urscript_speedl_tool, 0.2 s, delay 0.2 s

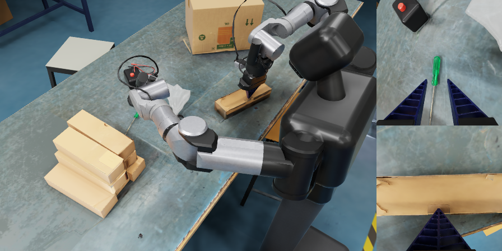R 255 921 973, -10 98 14, 84 1 54, 0. L -192 923 909, -20 77 60, 91 37 -17, 40. Camera 984, 0 75 66, 100 0 0

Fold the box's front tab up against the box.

speedl(in_tool([0.015, 0.013, -0.091, -0.02, -0.01, 0.01]), a=5) # right
rq_move(255) # right
speedl(in_tool([0.000, 0.000, 0.000, 0.00, 0.00, 0.00]), a=5) # left
rq_move(156) # left
